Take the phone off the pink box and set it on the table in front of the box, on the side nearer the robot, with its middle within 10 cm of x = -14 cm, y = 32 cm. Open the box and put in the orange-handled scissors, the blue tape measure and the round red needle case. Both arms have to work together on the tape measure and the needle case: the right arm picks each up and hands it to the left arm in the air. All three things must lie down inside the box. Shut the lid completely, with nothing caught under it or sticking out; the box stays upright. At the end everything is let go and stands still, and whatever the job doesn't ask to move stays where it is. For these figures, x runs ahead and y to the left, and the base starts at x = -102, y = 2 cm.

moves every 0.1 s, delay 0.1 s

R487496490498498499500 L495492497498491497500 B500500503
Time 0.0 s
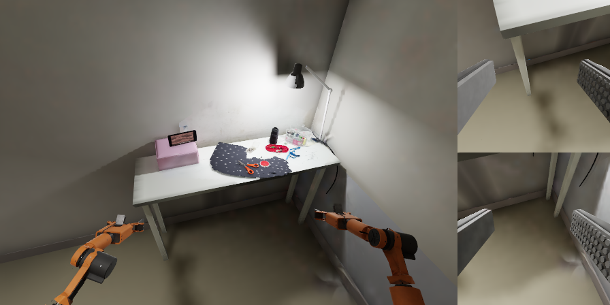C540 R600696382501568573600501497072e600652245 L401705375500566575600502497072e395655236 E500541

R475491481495496499500 L488484495497482493500
R462488473493494499500 L486478493496477491500
R457486468493493498500 L484476491495474490500
R454485466493492498500 L485475492495473490500
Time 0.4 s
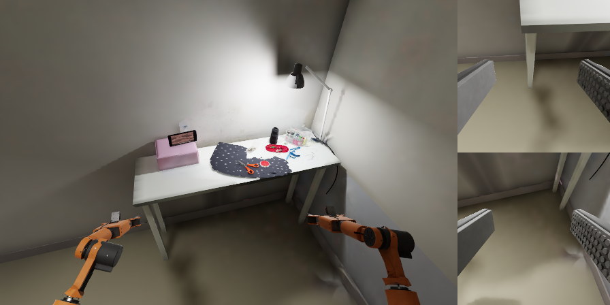C540 R587693373497574567600500504072e596653243 L396699372487571569597494524072e408655239 E500541

R454486466492492499500 L485475491495472490500e524493532
R454485467492493499500 L485475491495472490500e510493536
R454485467492493498500 L483475492495474491500
R454485467492492498500 L484474492495473490500
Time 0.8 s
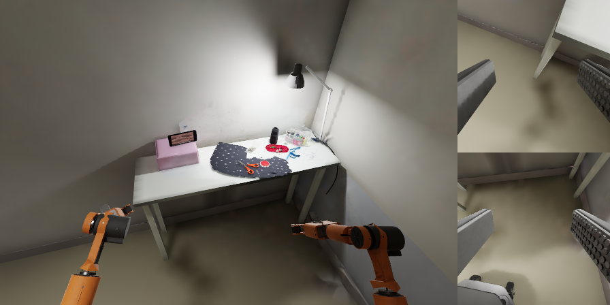C540 R567687359492582557599499516072e588653243 L389689368472579554578486561072e419652252 E500541

R453485467492492498500 L485475491495473489500e504484546
R453485467493492498500 L486475491495473489500e493484546
R454485467493493499500 L484474492495473491500
R460487472493494499500 L485474493495473490500
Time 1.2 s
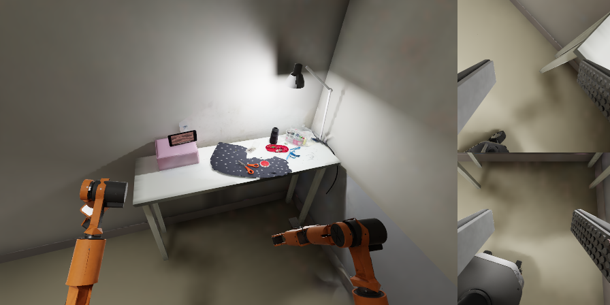C540 R546682344488588546596499528072e578652246 L382679364466588534544483588072e423645271 E500541

R466488477494494499500 L486475492495473490500e486475546
R482493488497497499500 L486475492495473490500e478475543
R496497498 L483475491494474490500
R501499502e507500506 L485474492495473489500
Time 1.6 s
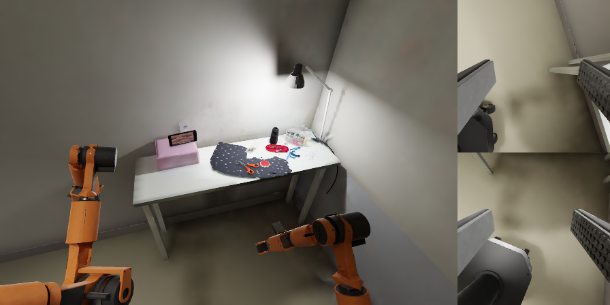C540 R534678337485591539594500534072e571650249 L376669360469594512503488599072e420634289 E500541

R501499502e508500506 L486474492495473490500
R502500502 L488477494496477491500e479471530
R502500501 L490480494497480492500e477476523
L493489496498489495500
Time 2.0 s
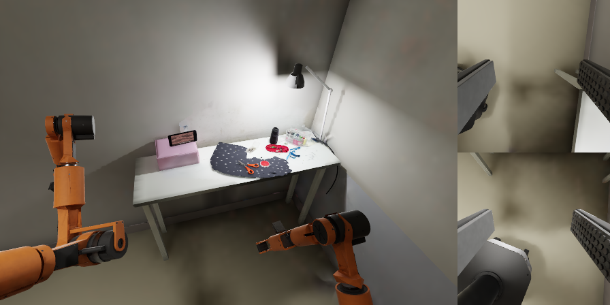C540 R534678337486591540594500533072e572651250 L370659356480598495465498594072e415622303 E500541

L498497500500497498500
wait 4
B505499500
B510498500
B514496500
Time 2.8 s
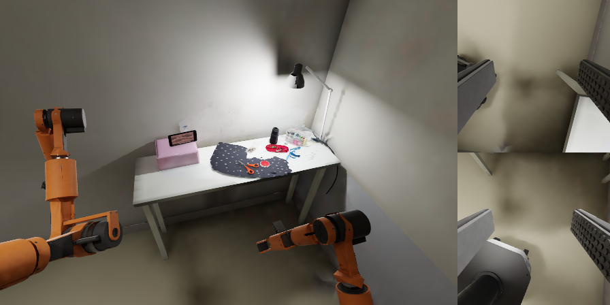C540 R535677337486591540594500533072e572651251 L369657356483598493459500591072e412619306 E500541

B518495500
B519494500
B519494500
B519494499
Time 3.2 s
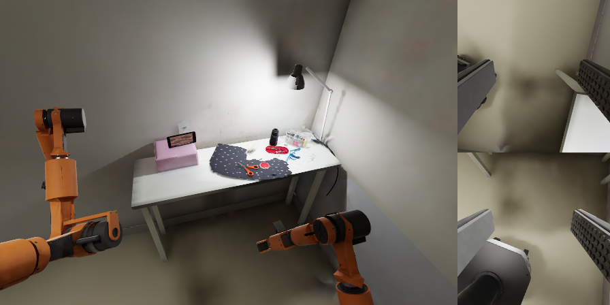C539 R535679341486591540595500532072e572653254 L369659361483598493460500592072e412621311 E500541

B519494499
B519494499
B520494500
B520494500
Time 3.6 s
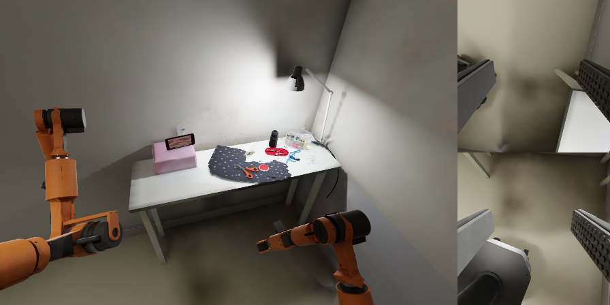C540 R540677343486591540594500533072e577650256 L374656361483598493459500591072e417618311 E500541

B520494500
B519494500
B519494499
B519494499
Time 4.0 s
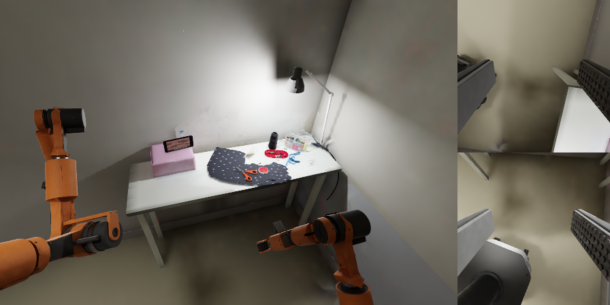C540 R537677343486591540594500533072e575650256 L371656361483598493459500591072e414618311 E500541

B519494500
B519493500
B519493500
B519493499
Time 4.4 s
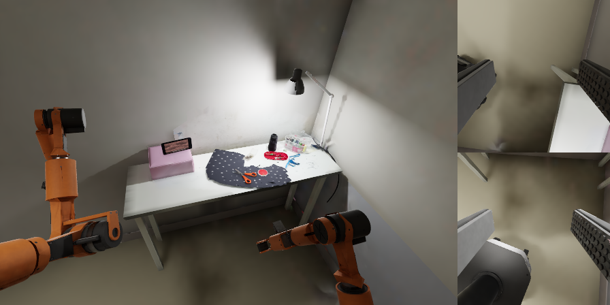C540 R538675344486591540594500533072e575648256 L372655362483598493459500591072e415617313 E500541

B520494499
B520494499
B520494500
B519494500
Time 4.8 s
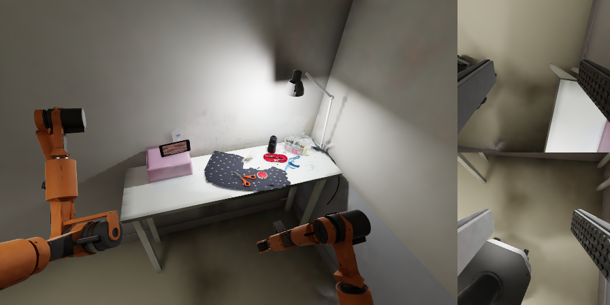C539 R539678344486591540594500533072e576651257 L373657363483598493459500591072e416619313 E500541

B519494500
B519494500
B519494500
B519494499
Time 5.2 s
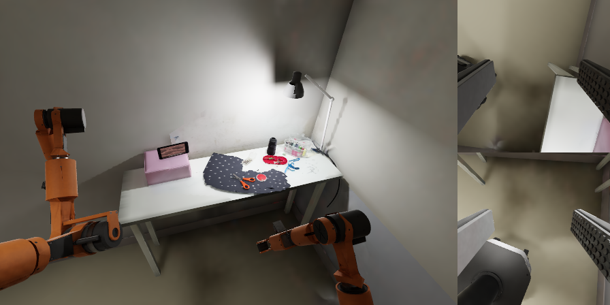C540 R535674343486591540594500534072e573647256 L369653360483598493458500591072e412615310 E500541

B519494499
B519494500
B519494500
B520494500
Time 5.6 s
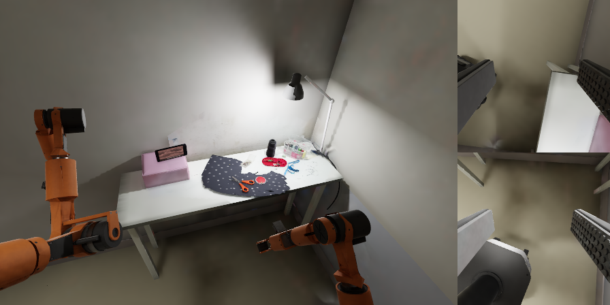C540 R539675343486591540594500533072e576648256 L373654362483598493459500591072e416616312 E500541

B520494499
B520494499
B520493499
B519493500
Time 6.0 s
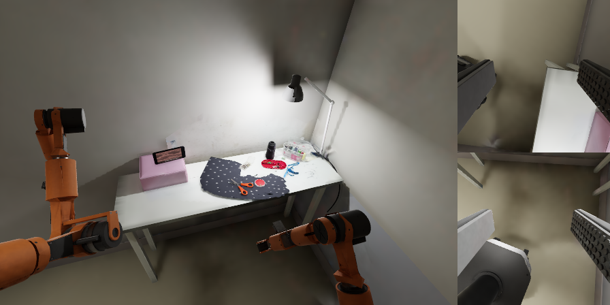C540 R537670341486591540594500533072e574643254 L371650360483598493459500591072e414612310 E500541

B519493499
B519494499
B519494499
B519494500
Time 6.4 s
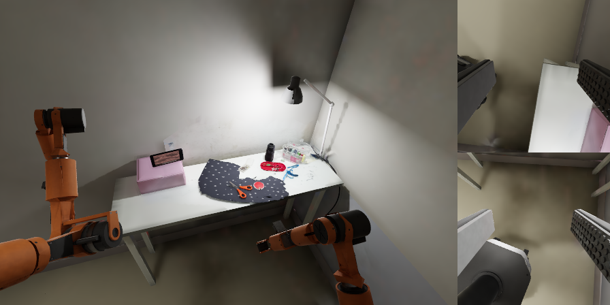C540 R539675343486591540594500534072e577648256 L372655360483598493458500591072e416617311 E500541

B519494500
B519494500
B519494500
B520494499
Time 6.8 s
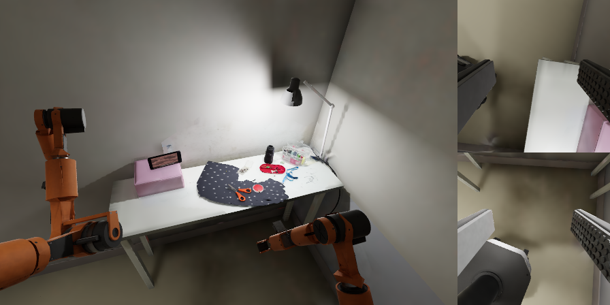C540 R538675342486591540594500533072e575649255 L372655360483598493459500591072e415617310 E500541

B520494499
B520494499
B519494499
B519494500
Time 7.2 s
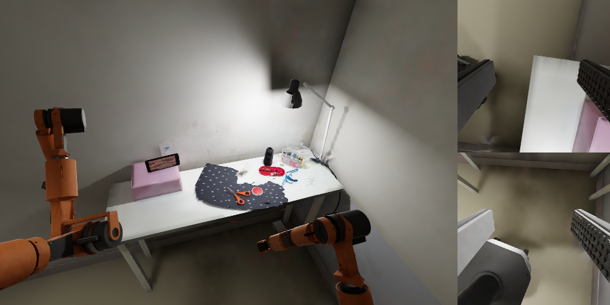C540 R534676343486591540595500532072e570650256 L368656363483598493460500592072e410618313 E500541

B519494500
B519494499
B519494499
B519493500
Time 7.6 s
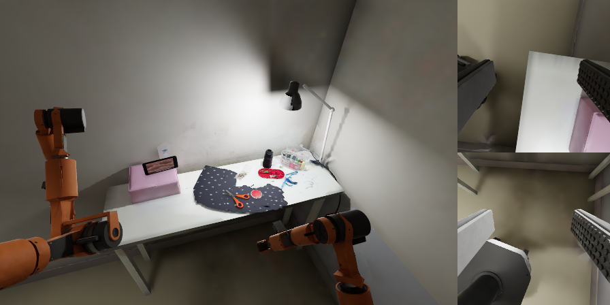C540 R537676341486591540595500533072e574650254 L371656361483598493460500591072e414618311 E500541

B519493500
B520493499
B520494499
B520494500
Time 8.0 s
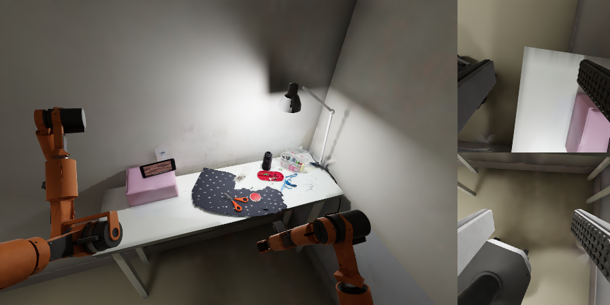C540 R535675340486591540594500533072e572648252 L368655358483598493459500591072e412617309 E500541

B519494500
B519494499
B519494499
B519494499
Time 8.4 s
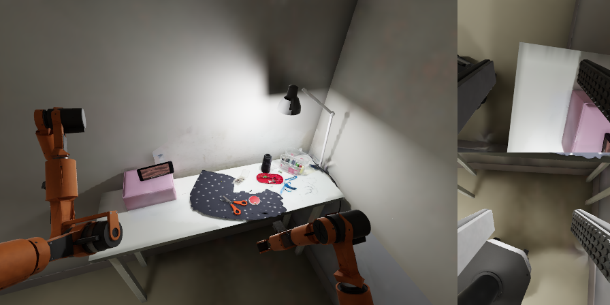C540 R536675348486591540594500533072e574648261 L370655367483598493459500591072e413616317 E500541

B519494499
B519494500
B519494499
B520494499
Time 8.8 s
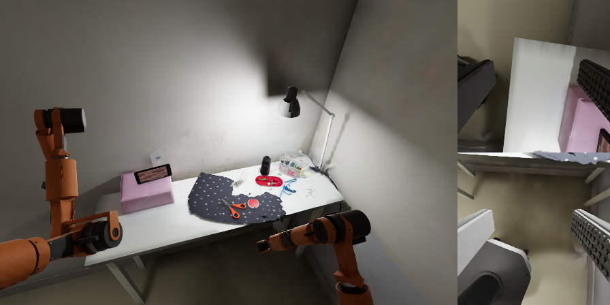C540 R535678340486591540595500532072e572651253 L369658361483598493460500592072e412619310 E500541

B520494500
B520494500
B520494499
B519494499
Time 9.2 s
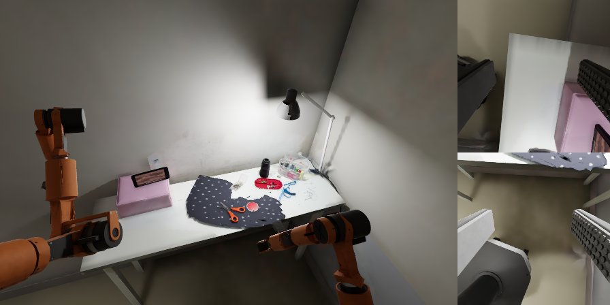C540 R537675346486591540594500533072e574648259 L371654365483598493459500591072e414616315 E500541

B519494499
B519493500
B519493500
B519493499
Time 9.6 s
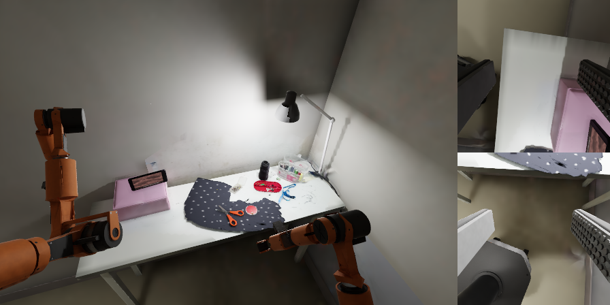C540 R539679342486591540594500533072e576652255 L373659362483598493459500591072e416621312 E500541

B519494499
B519494500
B519494500
B520494499
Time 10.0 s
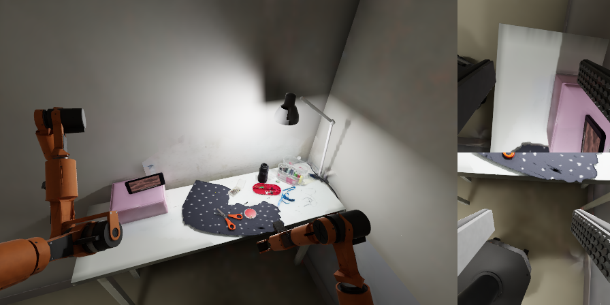C541 R538677340486591540594500534072e576650253 L371657357483598493458500591072e415618308 E500541

B520494499
B520494500
B519494500
B519494499
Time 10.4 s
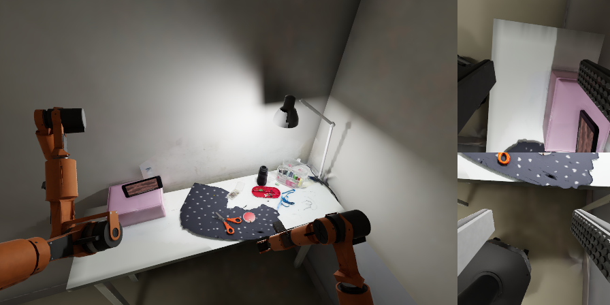C539 R536675346486591540594500534072e574648259 L370654364483598493459500591072e413616315 E500541

B519494499
B519494500
B520494500
B520494499
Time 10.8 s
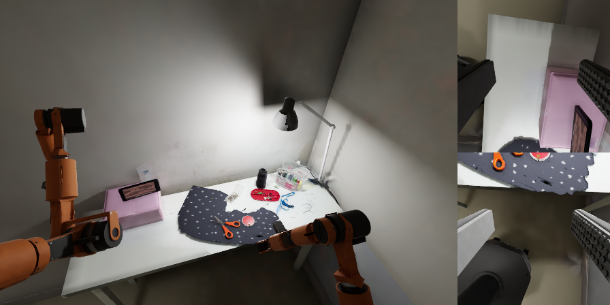C541 R539676342486591540594500534072e577650255 L372656359483598493458500591072e416618309 E500541

B519494499
B519494499
B519494500
B519493499
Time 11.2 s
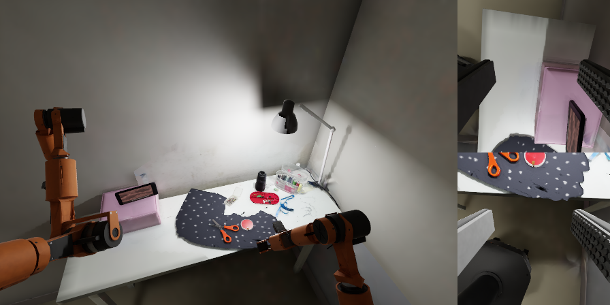C540 R538675342486591540594500533072e576648255 L372654361483598493459500591072e415616311 E500541

B520493499
B520493500
B520494500
B519494499
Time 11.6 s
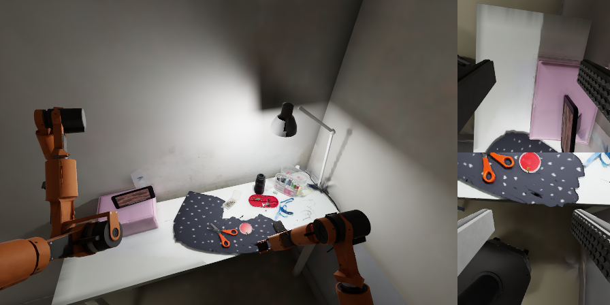C540 R538674344486591540594500533072e576647257 L372654363483598493459500591072e415615313 E500541

B519494499
B519494500
B519494500
B519494499
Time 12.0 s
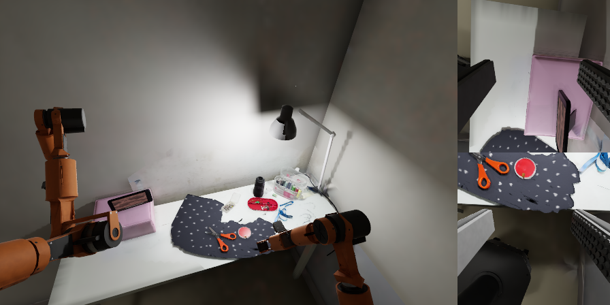C540 R536678345486591540594500533072e573651258 L370658364483598493459500591072e413620314 E500541

B519494499
B519494499
B519494499
B520494500
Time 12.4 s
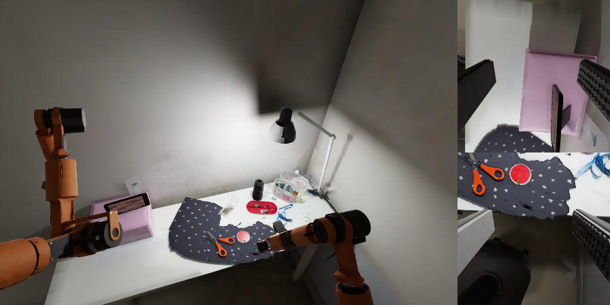C540 R538672343486591540595500532072e575645255 L372652363483598493460500592072e415614313 E500541

B520494500
B520494500
B519494499
B519494499
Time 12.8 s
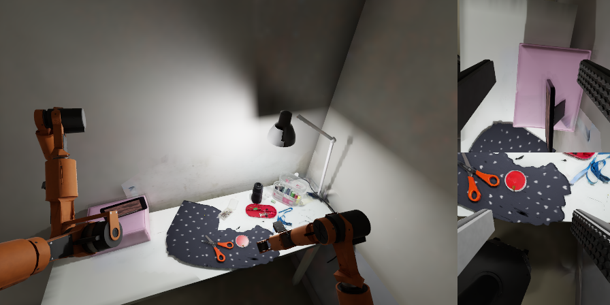C540 R539677340486591540594500534072e577650253 L373657358483598493459500591072e417619309 E500541

B519494499
B519494500
B519494500
B519493499
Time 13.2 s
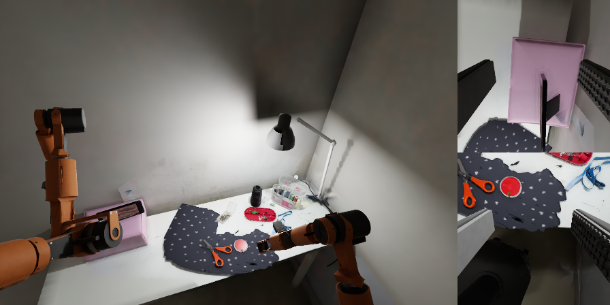C540 R540675343486591540594500534072e578648257 L373655360483598493458500591072e417617311 E500541

B519493499
B520493499
B520494500
B520494500
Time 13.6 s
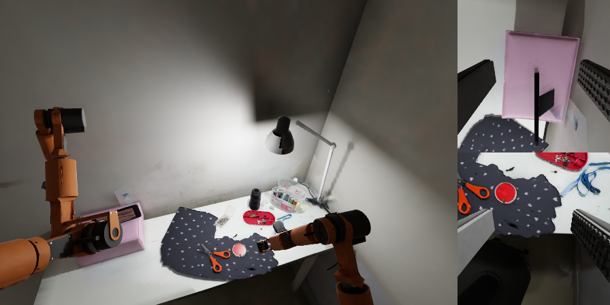C540 R535680342486591540595500533072e572653254 L369659361483598493460500591072e412621311 E500541

B519494499
B519494499
B514495500
B510497500
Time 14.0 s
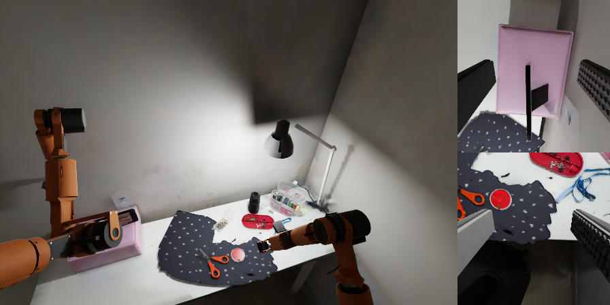C540 R537677342486591540595500533072e574650254 L371656361483598493460500591072e414618311 E500541

B505498500
hold
hold
hold
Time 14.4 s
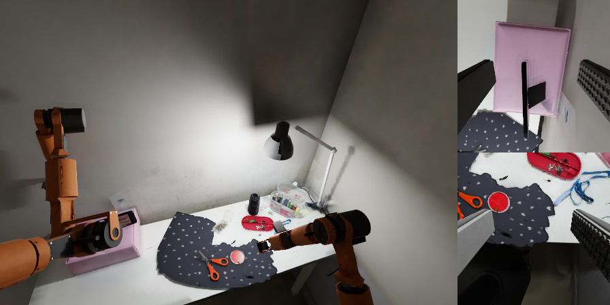C539 R541678345486591540594500534072e580651259 L375658362483598493458500591072e419620312 E500541

L512509503501500497466
L524517506502500495466
L535525508503500493475
L541529509504501491494
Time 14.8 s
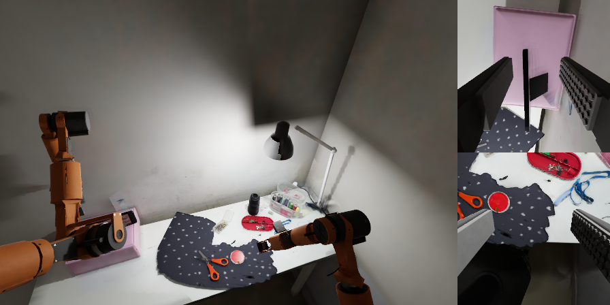C539 R541678345486591540594500534072e580651259 L382663363488599495458500591039e422621311 E500541

L538526508504501492500e511512487
L532522507503500493500e505512488
L517512503501501496500
L504503501
